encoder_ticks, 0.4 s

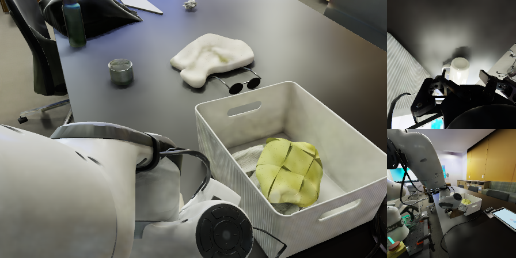R joints -65 45 55 -141 2 162 -105, 471 96 71, 4 60 -80, -100 6 -1, 89. Camera 329 -349 695, 28 74 -61, 93 -36 0
1312,2566,2679,442,2069,3888,852,89

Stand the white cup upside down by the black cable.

1381,2602,2629,456,2065,3938,855,89
